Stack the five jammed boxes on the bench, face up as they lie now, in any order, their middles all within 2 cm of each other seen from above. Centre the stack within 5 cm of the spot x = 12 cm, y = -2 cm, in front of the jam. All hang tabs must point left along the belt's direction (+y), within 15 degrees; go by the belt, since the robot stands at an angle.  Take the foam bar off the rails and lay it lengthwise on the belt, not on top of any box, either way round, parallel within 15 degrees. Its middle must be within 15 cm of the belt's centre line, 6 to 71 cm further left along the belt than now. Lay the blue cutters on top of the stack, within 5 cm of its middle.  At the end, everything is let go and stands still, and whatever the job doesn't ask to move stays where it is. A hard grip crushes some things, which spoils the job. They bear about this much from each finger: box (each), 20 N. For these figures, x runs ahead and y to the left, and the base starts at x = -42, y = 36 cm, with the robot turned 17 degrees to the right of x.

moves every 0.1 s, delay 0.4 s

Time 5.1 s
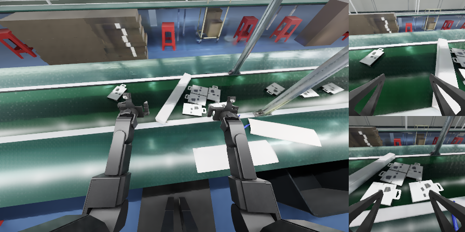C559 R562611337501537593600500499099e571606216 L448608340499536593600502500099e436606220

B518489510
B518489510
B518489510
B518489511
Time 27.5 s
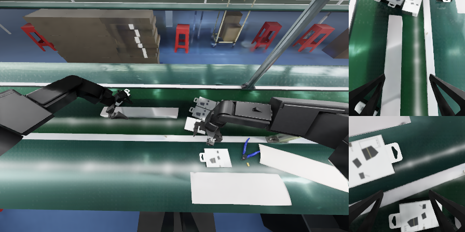C559 R540634295481593469403488522099e607550291 L440612327558582500500500400098e382544269

R493501534503463497500
R501501523502476496500e490501501
R499496522504487498500e502504499
R497504510501497502500
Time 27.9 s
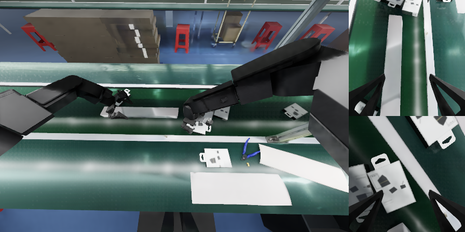C559 R531632312525595480445496417099e573530313 L440612327558582500500500400098e382544268

R505516499
R507516498e511523494
R506512501e514523493
R504508498499503501500
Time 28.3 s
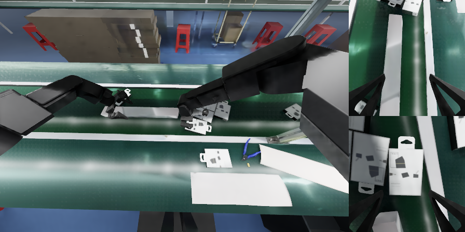C559 R528632320532595492475501403099e567530314 L440612327558582500500500400098e382544268

R507503501
R506498503
R506498503
R506499503
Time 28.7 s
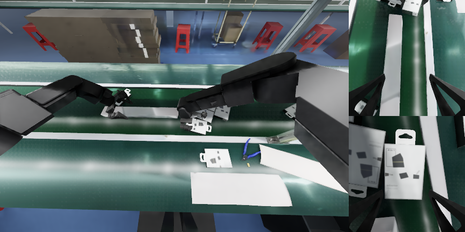C559 R528638320531595491475499403099e568537312 L440612327558582500500500400098e382544268

R506498503
R505498503
R503498502
R501499501
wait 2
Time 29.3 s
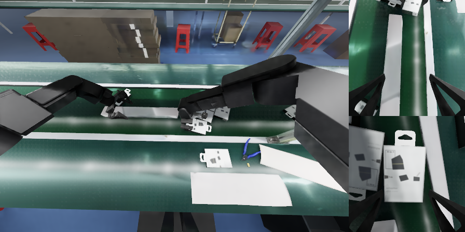C559 R529638320532594491474499403099e569538312 L440612327558582500500500400098e382544268

R501499501
R502499501
R502502502500501500500
R503505502e508512495
R502504502e509513495
R501509495498503501500
R500511494
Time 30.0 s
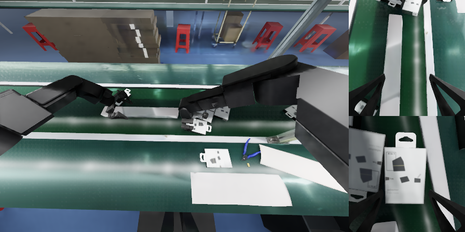C559 R530638320532594491474500403099e570538312 L440612327558582500500500400098e382544268

R499508497
R498508497
R497510496
R497509495e499512496
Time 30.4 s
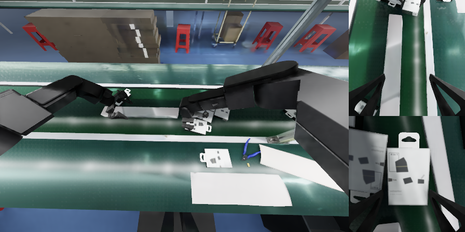C559 R531639322532594492473501404099e573541311 L440612327558582500500500400098e382544268

R498510495e499513496
R497512494
R500500500500500500500
R500500500
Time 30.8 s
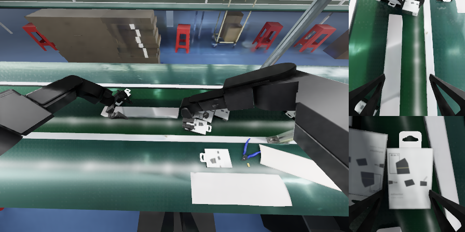C559 R532641322532594492472501404099e573542310 L440612327558582500500500400098e382544268

R498500499
R497500499
R497495499
R497490499
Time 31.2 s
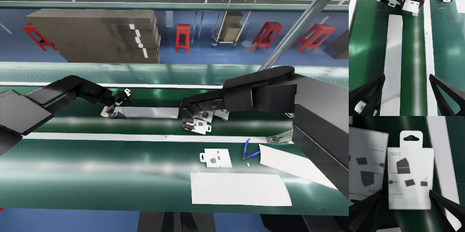C559 R532641322533594492473501404099e573544310 L440612327558582500500500400098e382544268

R501483496499499501500
R504475495
R512479491
R516488485
R510501485
R502508492
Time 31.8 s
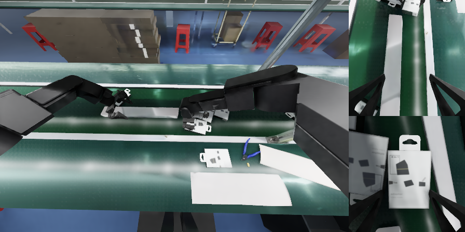C559 R533639322533594491473501404100e575542310 L440612327558582500500500400098e382544268

R497511495
R498512495
R498510494
R497508493
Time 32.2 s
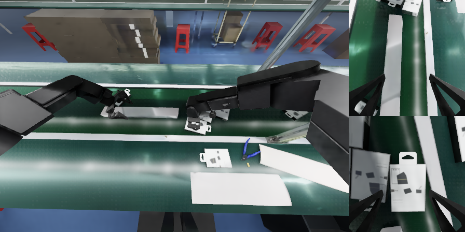C559 R539635320532594492471501404100e582539309 L440612327558582500500500400098e382544268

R497505494
R497505494
R497505494
R497505494
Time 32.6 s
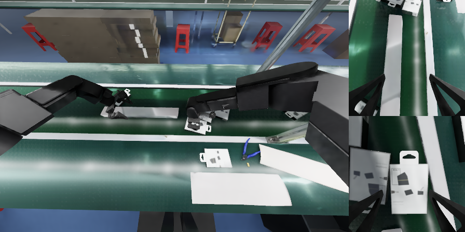C559 R539637320532595492471501404100e582540309 L440612327558582500500500400098e382544268

R497504495
R498502497
hold
hold
hold
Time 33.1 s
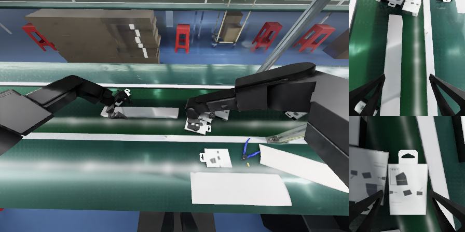C559 R538638319532594492472501404100e581541309 L440612327558582500500500400098e382544268

R498502500
R496504500
R494505500
R496503501
R497503501
R496503502
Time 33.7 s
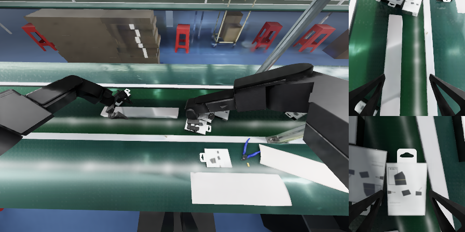C559 R538638319532594491473501404100e580541309 L440612327558582500500500400098e382544268

R494505501
R494504501
R496504501
R496505501
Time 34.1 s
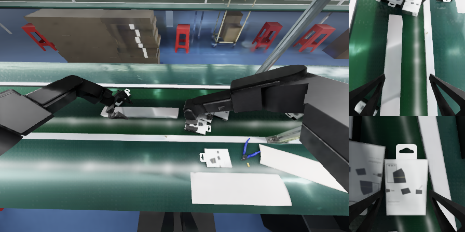C559 R536640319532594491473501404100e578542309 L440612327558582500500500400098e382544268

R495506501
R496504500
R499504501
R500506501
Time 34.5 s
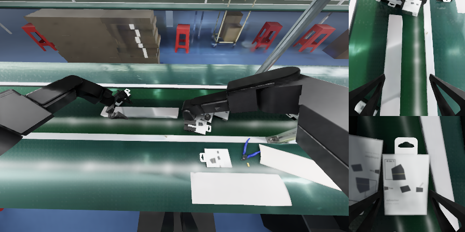C559 R534642319532594491473501404100e576544309 L440612327558582500500500400098e382544268

R501505500
R500502499e503505498
Re504503498
hold
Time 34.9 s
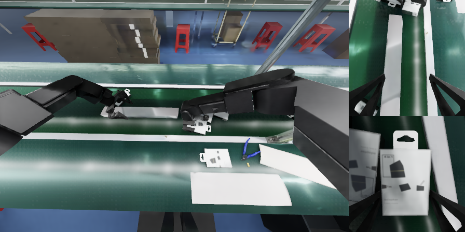C559 R533644320532594491473501404100e574545309 L440612327558582500500500400098e382544268

hold
hold
R500499499499501501495
R500499500499500501495
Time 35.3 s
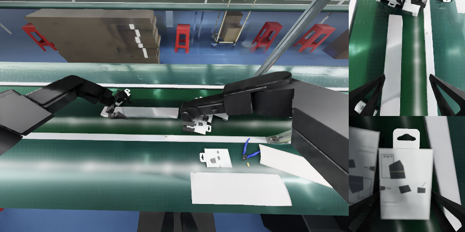C559 R533645319533594492474501403100e574547308 L440612327558582500500500400098e382544268

R500499501500500500495
R501499501500501500495
R501499501500500500495
hold
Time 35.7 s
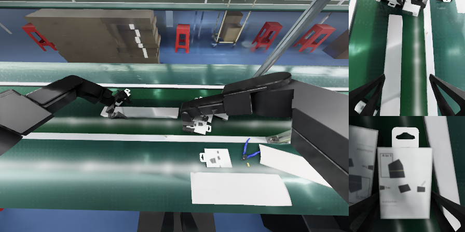C559 R532645319532594492474500403096e574547308 L440612327558582500500500400098e382544268

R501499501500500500508
hold
hold
hold
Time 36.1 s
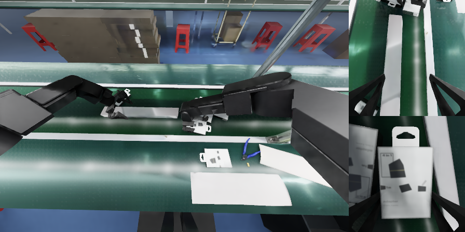C559 R532645319532594491474500403094e574547308 L440612327558582500500500400098e382544268

hold
R502495502
R502491503
R501480505
R500471505
R500467502501504501500
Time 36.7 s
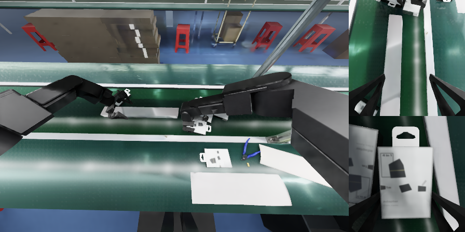C559 R532645319532594491474500403094e574547308 L440612327558582500500500400098e382544268

R501469498501510501500
R506479485500523501500
R510486476501534502500e524493495
R515493465500543502500e532499489
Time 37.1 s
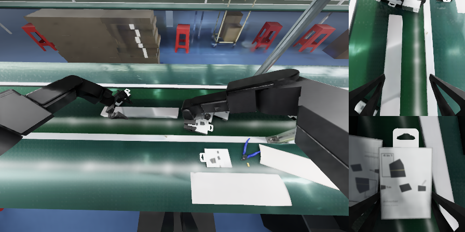C559 R535640320533594489470499404094e578544308 L440612327558582500500500400098e382544268

R519496457499546500500
R517497454498550502500
R515500450497550503500
R513498453499550504500
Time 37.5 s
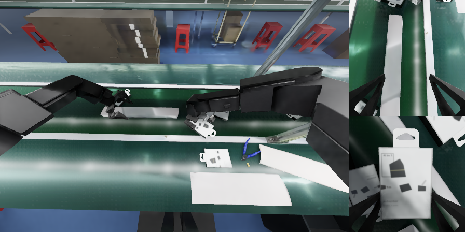C559 R539634315524594478431501428094e588543306 L440612327558582500500500400098e382544268

R512495457500551504500
R513495456499552504500e542554414
R512495459500552505500e539538412
R513493464502553504500
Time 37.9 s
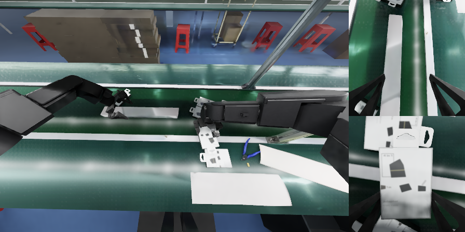C559 R550634300504594467400503497094e605552292 L440612327558582500500500400098e382544268

R525491473504560499500e533517391
R532493469501567499500e538499387
R543500459496567496500e538481389
R544504463495542493500e526474425
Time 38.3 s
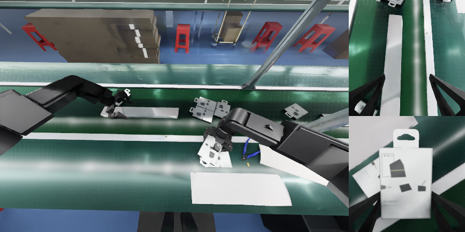C559 R554635283478593470421501561094e621568261 L440612327558582500500500400098e382544268

R510495479500520500500
R491498499504508503500
R492507496
R492510498
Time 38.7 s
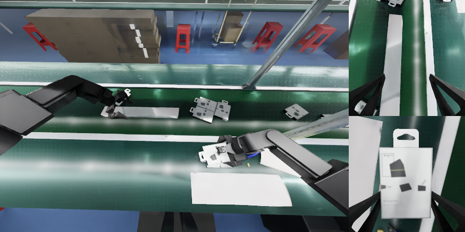C559 R566635272467594494489502599094e632568228 L440612327558582500500500400098e382544269

R492510498
R495507498
R494504497
R494502497
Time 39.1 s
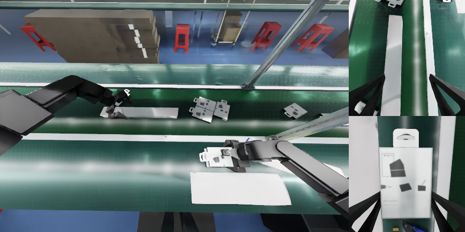C559 R568636270467594501501499600094e634565220 L440612327558582500500500400098e382544268

R494501497
R494501497
R494501497
R495501498
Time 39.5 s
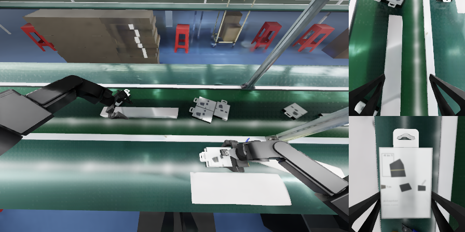C559 R568638270466594501502499600094e633567219 L440612327558582500500500400098e382544268

R497500499
R498500499
R498500499
hold
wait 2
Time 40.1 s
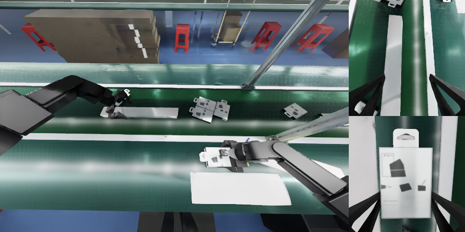C559 R567638270466594501502499600094e632567219 L440612327558582500500500400098e382544268

hold
R501500500
R502501500
R502501500500500500514
R502501500500500499506
R502501500
R502501500
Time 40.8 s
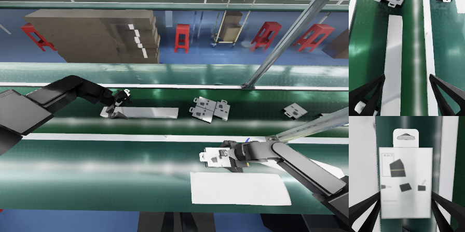C559 R567638270466594501502499600094e632568219 L440612327558582500500500400098e382544268

R502501500
hold
R502499502
R502497504
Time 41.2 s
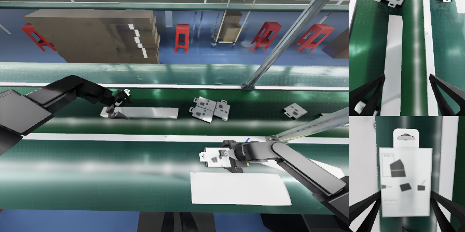C559 R567638270466594502501499600099e632568219 L440612327558582500500500400098e382544268

R502490507
R502485510
R502480513
R503475515
R497476523503501500500
R491479530504502500500
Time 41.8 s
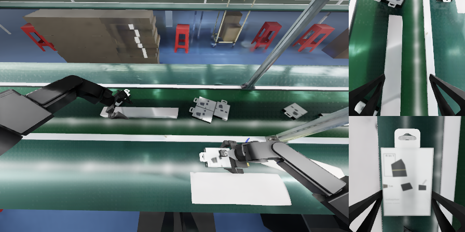C559 R566638269466594499502502600099e632567219 L440612327558582500500500400098e382544268

R481485548504505501500
R472491556502507502500
R466495569503509502500
R468497571502511501500
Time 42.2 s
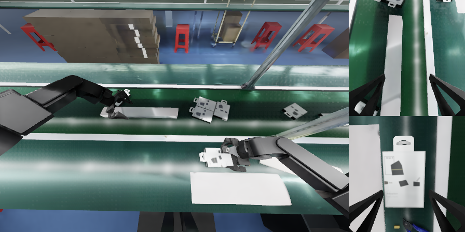C559 R567632272467594499504503600099e633567223 L440612327558582500500500400098e382544268

R468497571501511501500
R468496570501510501500
R469496571501510500500
R469496572501511500500
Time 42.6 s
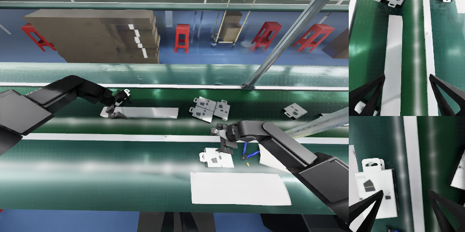C559 R557630292467594504514500599099e625575237 L440612327558582500500500400098e382544268

R470497570501511500500e464496556
R472496567500510500500e465490555
R481496556501507498500
R483496546501507500500
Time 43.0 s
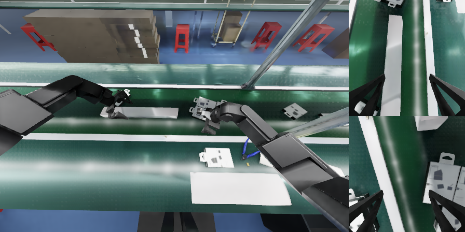C559 R544630318467594509528500596099e610583255 L440612327558582500500500400098e382544268

R491500526500504500500
R498502516
R502510510
R501516509
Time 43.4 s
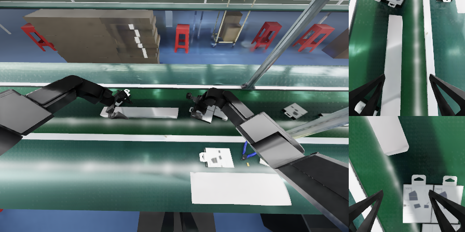C559 R533630340468594513539500592099e597582273 L440612327558582500500500400098e382544268

R500514507
R501510506
R501501506
R501497506
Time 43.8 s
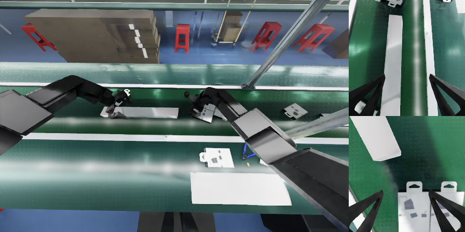C559 R531635344469594514541500591099e593582276 L440612327558582500500500400098e382544268

R499494507
R500494507
R499493507
R499493507
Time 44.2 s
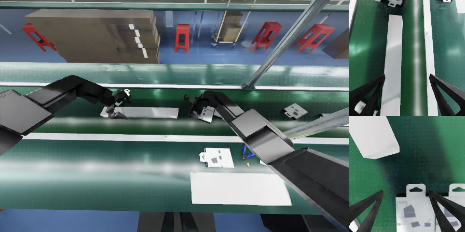C559 R532640344469594513541501591099e592582277 L440612327558582500500500400098e382544268

R499493507
R499495505
R500498502
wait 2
R498501500
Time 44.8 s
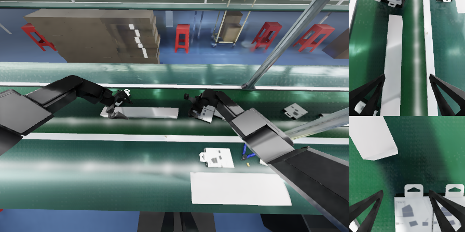C559 R531638345469594514541500591099e592581277 L440612327558582500500500400098e382544268

R495504500500499500500
R495508499
R497510500
R500510500
R501510500
R499506497
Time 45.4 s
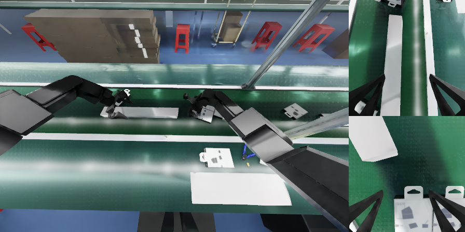C559 R530639345469594514541500591099e591581278 L440612327558582500500500400098e382544268

R499503495
R496500489
R494501483
R490501478
